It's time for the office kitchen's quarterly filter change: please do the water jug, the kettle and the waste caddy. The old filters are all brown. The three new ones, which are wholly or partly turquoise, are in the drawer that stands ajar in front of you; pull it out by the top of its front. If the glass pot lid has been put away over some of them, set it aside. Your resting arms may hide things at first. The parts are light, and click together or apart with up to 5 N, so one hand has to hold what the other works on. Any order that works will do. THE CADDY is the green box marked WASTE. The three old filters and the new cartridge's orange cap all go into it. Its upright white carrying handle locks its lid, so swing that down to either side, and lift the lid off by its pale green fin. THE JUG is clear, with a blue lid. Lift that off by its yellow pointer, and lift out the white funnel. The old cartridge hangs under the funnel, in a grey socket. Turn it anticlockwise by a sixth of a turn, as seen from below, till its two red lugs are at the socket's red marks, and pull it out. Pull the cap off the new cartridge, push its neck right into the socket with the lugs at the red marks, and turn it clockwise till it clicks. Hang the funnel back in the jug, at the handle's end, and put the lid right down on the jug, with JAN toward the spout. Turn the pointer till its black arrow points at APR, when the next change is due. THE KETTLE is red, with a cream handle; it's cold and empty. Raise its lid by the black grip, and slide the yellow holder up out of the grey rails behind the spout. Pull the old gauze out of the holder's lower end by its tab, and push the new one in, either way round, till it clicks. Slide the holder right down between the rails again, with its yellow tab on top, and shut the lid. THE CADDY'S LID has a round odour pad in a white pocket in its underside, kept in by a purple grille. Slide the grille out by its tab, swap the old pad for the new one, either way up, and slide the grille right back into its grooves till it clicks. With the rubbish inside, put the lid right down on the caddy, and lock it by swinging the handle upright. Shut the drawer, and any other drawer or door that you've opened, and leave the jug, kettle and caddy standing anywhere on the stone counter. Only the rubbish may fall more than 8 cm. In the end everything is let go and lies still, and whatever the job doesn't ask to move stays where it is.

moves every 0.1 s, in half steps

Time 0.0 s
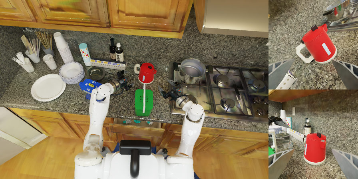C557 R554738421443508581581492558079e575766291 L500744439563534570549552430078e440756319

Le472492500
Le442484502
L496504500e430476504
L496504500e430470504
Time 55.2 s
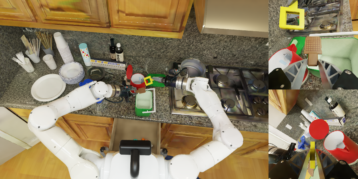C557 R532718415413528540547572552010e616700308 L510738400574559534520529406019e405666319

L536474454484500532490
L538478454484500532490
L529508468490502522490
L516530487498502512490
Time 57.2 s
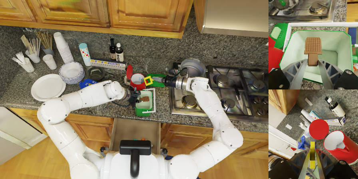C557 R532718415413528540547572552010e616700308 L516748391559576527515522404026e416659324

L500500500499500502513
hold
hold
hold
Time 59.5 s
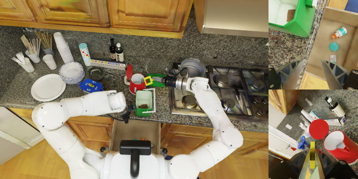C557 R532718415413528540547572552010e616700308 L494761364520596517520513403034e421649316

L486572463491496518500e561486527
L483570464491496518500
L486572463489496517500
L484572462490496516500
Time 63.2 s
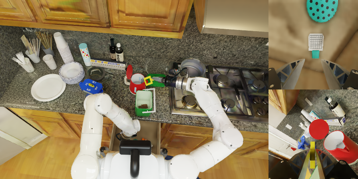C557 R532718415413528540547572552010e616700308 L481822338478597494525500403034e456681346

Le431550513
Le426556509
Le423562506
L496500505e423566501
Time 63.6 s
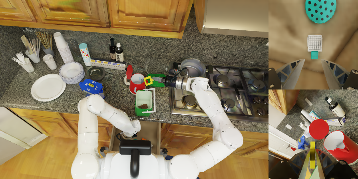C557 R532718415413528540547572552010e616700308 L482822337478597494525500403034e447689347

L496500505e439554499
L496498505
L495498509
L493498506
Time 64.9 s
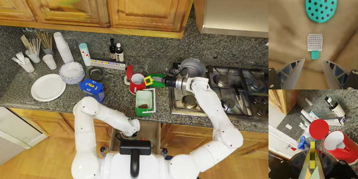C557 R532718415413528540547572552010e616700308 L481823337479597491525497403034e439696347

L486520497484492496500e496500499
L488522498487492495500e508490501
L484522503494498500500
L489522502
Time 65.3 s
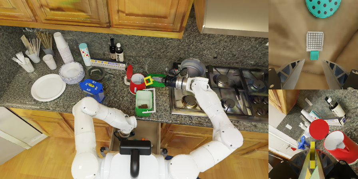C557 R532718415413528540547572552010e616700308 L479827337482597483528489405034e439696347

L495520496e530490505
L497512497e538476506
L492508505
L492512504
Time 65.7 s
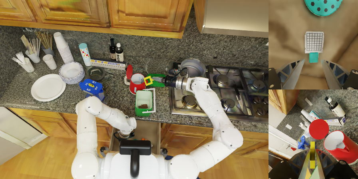C557 R532718415413528540547572552010e616700308 L478829336482597483528488405034e444694348

L494514498e533488502
L496516499e542484503
L492510505
L493504506
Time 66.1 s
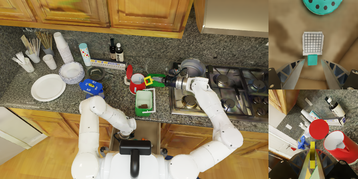C557 R532718415413528540547572552010e616700308 L478832335482597482528488405034e449693348

L496504505e511494500
L496504505e511496500
L494504504
L494504504
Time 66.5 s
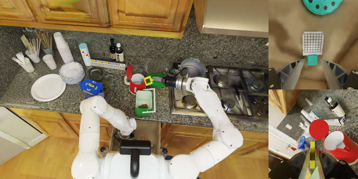C557 R532718415413528540547572552010e616700308 L478832335482597482528488405034e450692348

L496504505
L496504505
L494504504
L494504504
L496504505
L496504505
L494504504
L494504504
L496504505500500500466
L496504505500500500466
L496502499500498500480
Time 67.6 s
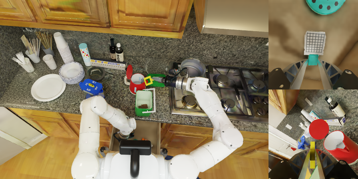C557 R532718415413528540547572552010e616700308 L478832336482597483528488405020e450692348

L497502497500498500481
L496502499500500500481
hold
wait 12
L497478501
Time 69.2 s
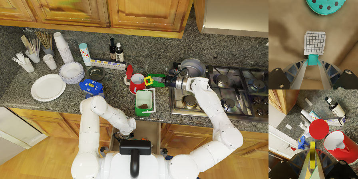C557 R532718415413528540547572552010e616700308 L478831336482597483528488405020e449690347

L498454506
L502422524503500497490e497416484
L504402536510500491490e489394472
L498394552517502489490
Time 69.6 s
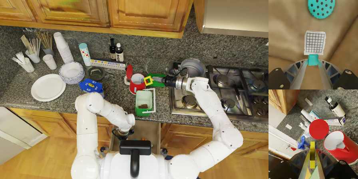C557 R532718415413528540547572552010e616700308 L478816339485598486527490404020e446676344

L496394556516502485490
L501396562517504483490
L500398564520502482490e451414437
L501400566520502482490e454422434
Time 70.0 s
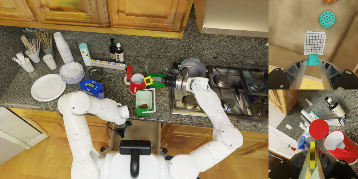C557 R532718415413528540547572552010e616700308 L478796350498600497524497403020e435659333

L495400571519502483490
L503402573518498481490
L505406574518496481490
L509410580518496481490
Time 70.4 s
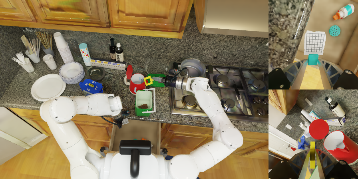C557 R532718415413528540547572552010e616700308 L479777364510599508524505403020e425651322

L512410583516496480490
L514414584514494480490
L515418587514492480490
L521422589513492481490
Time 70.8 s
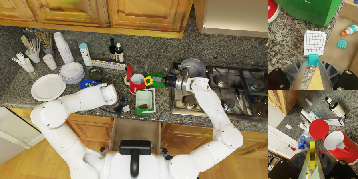C557 R532718415413528540547572552010e616700308 L482761380524596517529510405020e419649316

L526424591513494481490
L528440581514496486490
L524456568512498491490
L525464558511500493490
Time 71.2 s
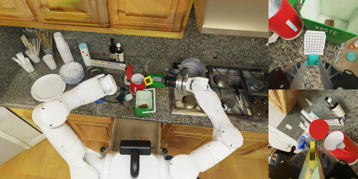C557 R532718415413528540547572552010e616700308 L488749395532591526532516407020e420650318

L516478538508500495490
L520484537508500496490
L533480550511502498490
L542474560514504497490
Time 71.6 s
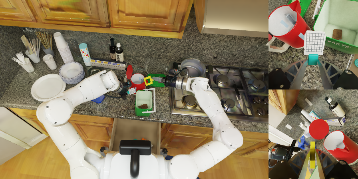C557 R532718415413528540547572552010e616700308 L493745404534588533532522408020e423650320

L526484535509502499490
L525484524506500500490
L534480523506502500490
L539476523507502498490
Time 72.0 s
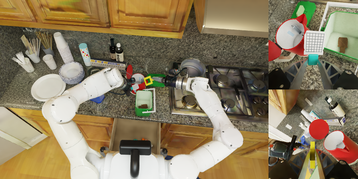C557 R532718415413528540547572552010e616700308 L499741410535586537531526409020e428650323

L531482520507502498490
L517488511
L528482506
L543472505
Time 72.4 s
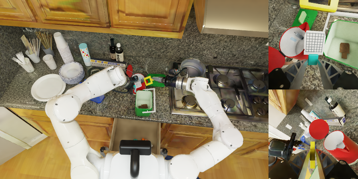C557 R532718415413528540547572552010e616700308 L504738412536585539531528409020e431650324

L535478502
L512492502
hold
hold
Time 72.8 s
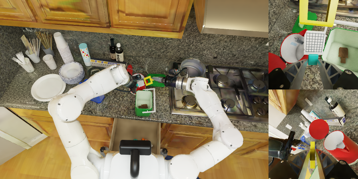C557 R532718415413528540547572552010e616700308 L507736412536585539531528409020e433649324

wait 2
L500498500502494507490
L502496501504490512490
L507494498504496508490
L508496496
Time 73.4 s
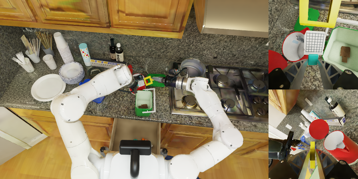C557 R532718415413528540547572552010e616700308 L507736412530586541533531411020e436648324

hold
hold
L506494500501504496490
L513490500503506491490
L513490500503504492490
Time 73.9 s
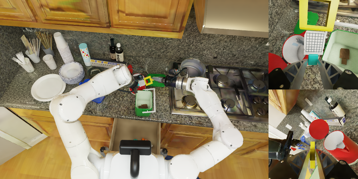C557 R532718415413528540547572552010e616700308 L509734412534585542532531411020e435648324

L511492500
L515490499
L515490501
L511492500
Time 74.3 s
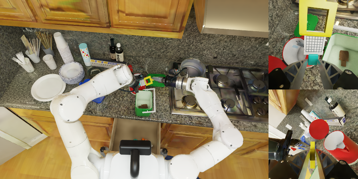C557 R532718415413528540546572552010e616700308 L511733412534584542532531411020e436648324

L504496500
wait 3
L513492500497502501490
L521484501495502502490
L526482503495502502490
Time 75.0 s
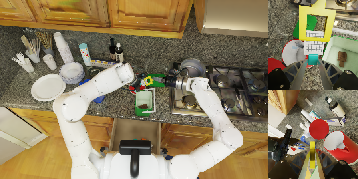C557 R532718415413527540546572552010e616700308 L513731412533586539531529409020e439648325

L529482502495504502490
L529482502
L533478502
L523484500
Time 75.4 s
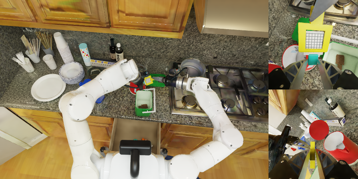C557 R532717415413527541546572552010e616700308 L518728413533587537529528409020e444648326

L509494499
hold
hold
L502500501500500500516
L502498501500500500516
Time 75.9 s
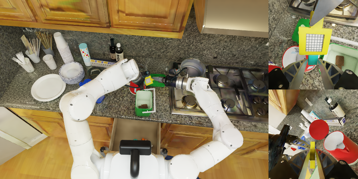C557 R532718415413528540547572552010e616700308 L519728413533587537529528409027e444647326

L500500500500500500513
R500494500
R500494500
R500496500
hold
L491474490
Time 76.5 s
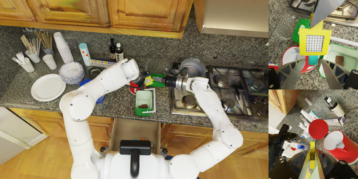C557 R532718415413528540547572552010e616700308 L519727412533587537529528408034e444647325

L480450480
L461444479502508505500
L446454480501516509500
L446466484501514509500
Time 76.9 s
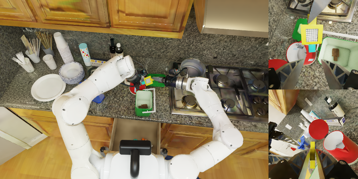C557 R532718415413528540547572552010e616700308 L511718407532588534521529406034e440643320

R493502506498506493492 L438486494500514511500
R490504511495512485492 L431506496499520515500
R486500508495510485492e500474500 L436512500500516513500
R487500512495512483492e497470503 L437510503501512515500
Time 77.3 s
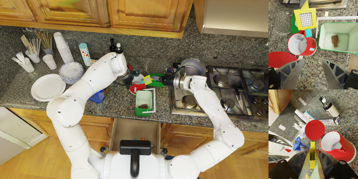C557 R531718418419537546557569545010e616697308 L499719406528591530506530405034e437642317

R486508516493516478492 L430512500499514519500
R483504511494512483492 L442510500498510516500
R483502511494512483492 L442508502500508517500
R485506518491518478492 L433508503502512522500
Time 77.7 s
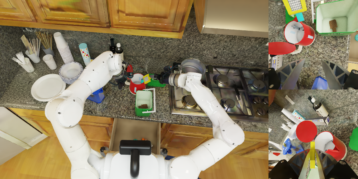C557 R529720421431550552571562533010e614693311 L486721406518594528493530405034e437642316

R481502510495512483492 L446506502502508518500
R481500512495512483492 L447504500499506521500
R487510519491520478492 L434504499499508527500
R483502511495512485492 L452502504500504517500
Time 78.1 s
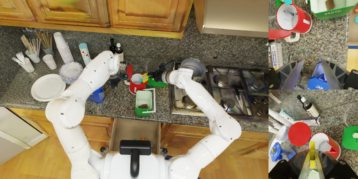C557 R525720424444561556581554523010e609687316 L475722406506596527483528405034e438640315

R485502512494512483492 L452498504500504517500
R490510522490520475492 L436498506500508523500
R475502521491520473492 L428496510497508525500
R481504523491522473492 L432494511495508524500
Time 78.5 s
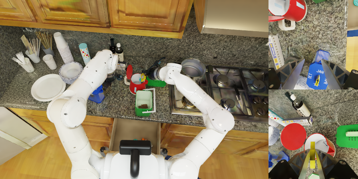C557 R522722428463573558591540507010e599680324 L462721407492596526474523406034e440640316

R485506524489522472492 L435496514496508522500
R482506525489522472492 L439498514495508519500
R486502527491522473492 L442498513493506519500
R487504525492522476492e407494545 L444496513493506519500
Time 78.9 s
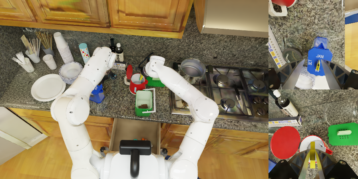C557 R518723432488582556597521490010e581673334 L450720410480595523465515407034e443642318

R489504524493520478492e411506540 L448500515496506518500
R485506518490518481492 L450504514496506516500
R488504515491516484492 L455508511494506515500e521506512
R492502516495514485492 L458512510495504513500e523508513
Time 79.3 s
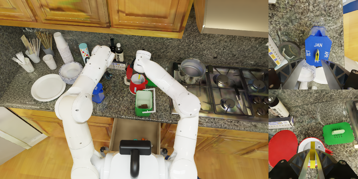C557 R515724436505586551597507478010e563673339 L441721412471594521459508409034e445643321

R498502516497514486492 L459512513495504513500
R497504514497512486492 L460512511495506513500
R500504506496508492492 L474508507497504509500
R503504503 L485512505
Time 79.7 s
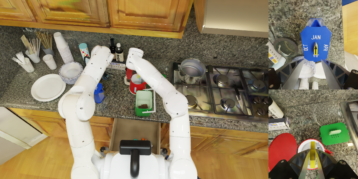C557 R513724437514586549596500472010e552674341 L435723414466592520456503410034e447645323

R509500503e498514506 L487516506499500504500
R504502500e500514504 L486520503e515504506
R497504497 L488518504499502504500e516502504
L489512502
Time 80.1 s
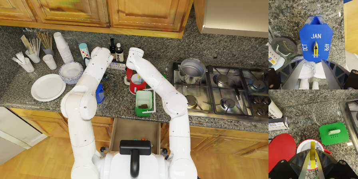C557 R514724437514586548596500472010e551675341 L433726415464591519455502411034e448646324

R504500501 L490512503
L490514503499500504500
L489514502
L493510502
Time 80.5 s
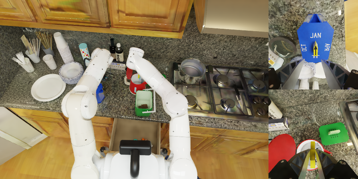C557 R514724437514586549596500472010e552675341 L431729416463591519455500411034e448647325

L496504500
L496502499
L496502499
hold
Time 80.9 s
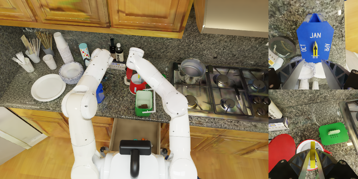C557 R514724437515586549596500472010e552676341 L431729416463591519455500411034e448647325

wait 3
R507512498 L497514497500496500500
R517524495500502500492 L495528492500492500500
R517530495 L493534491497494501500
R512530496 L491532497
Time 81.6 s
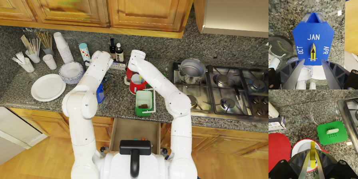C557 R517728437515586548595500470010e556677342 L429734415462591517459500409034e448648326

R508528496499500497492 L490528503
R508528496 L490526503
R503524497 L490522503
R503522499 L491520501
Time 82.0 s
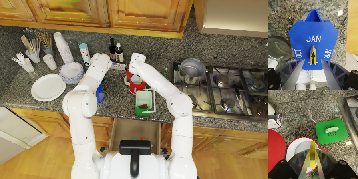C557 R519733436516586548595499470010e558679342 L428738416461591517459500409034e448649328

R500514500 L496514500
R498512499 L496512500
R497512501 L495510502
R499512502 L496510500
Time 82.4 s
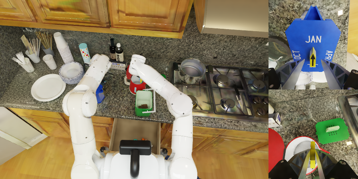C557 R519736436516586548595499470010e559680342 L427740416461591517459500409034e447650329

R500514500 L497510501
R500514500 L496512500
R500512500 L496510500
R499506502 L498506499
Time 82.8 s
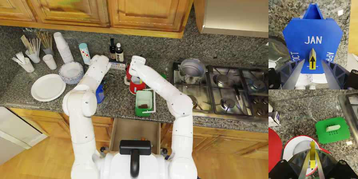C557 R519738436516586548595499470010e559681342 L426742416461591517459500409034e447651329

hold
hold
hold
R497510501 L500500500500500500466
R498516499502502501492 L500500500500500500466
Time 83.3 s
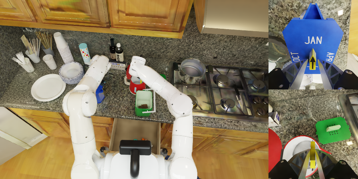C557 R519739436516586548595499470010e560681343 L426742416461591517459500409016e447651329

R498522499 L500500500500500500480
R498524499 L500500500500500500489
R501528498 L500500500500500500489
R501530498 L500500500500500500489
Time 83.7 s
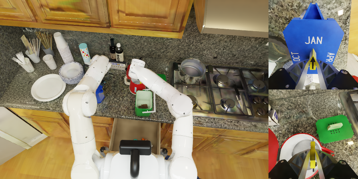C557 R518744436516586549595499469010e560683343 L426742416461591517459500409012e447651329

R501532498
R498530499
R500528500
R501524498
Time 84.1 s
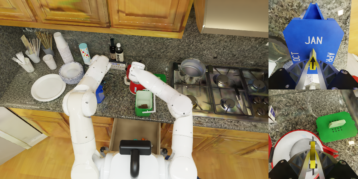C557 R518749436516586549595499469010e561685343 L426742416461591517459500409012e447651329

R501516498
R498512499
R500514500
R500512500
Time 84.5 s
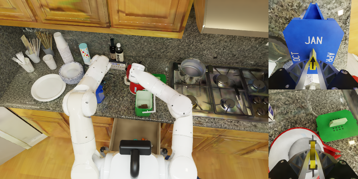C557 R518752436516586549595499469010e561687344 L426742416461591517459500409012e447651329

R498512499
R500512500
R498512499
R499508497
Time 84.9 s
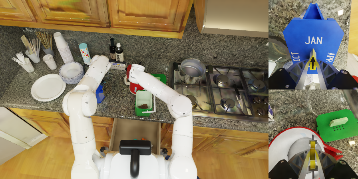C557 R519753437517586549595499469010e561687344 L426742416461591517459500409012e447651329

R499508497
R499508497
R499506497
R499506497
R499506497
R499506497
R499506497
R499506497
R499506497
R499506497
R499506497
R499506497
R499502497498500499514 L500500500500514500490
R498498499500500500507 L500500500501530498490
R496484492 L501500498501534498490
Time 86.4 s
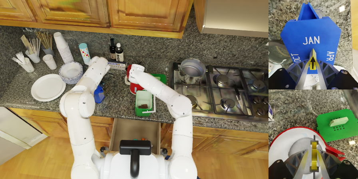C557 R518753436517586549595499469017e561687344 L426742417464591523446500416012e445648326

R495474485 L501500498500528500490
R494470487 L501500498500522500490
R495472490 L501500498500518500490
R497476490 L501500498500514500490
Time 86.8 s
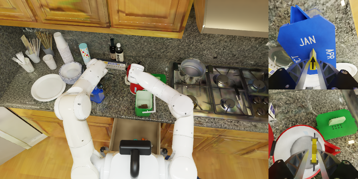C557 R517749433517586549595499469017e562685343 L426742417468590528434500425012e442645323

R496478492 L501500498500512500490
R496480494 L501500498501510498490
R498480495 L501500498501510498490
R498480493e502478494 L501500498498510499490
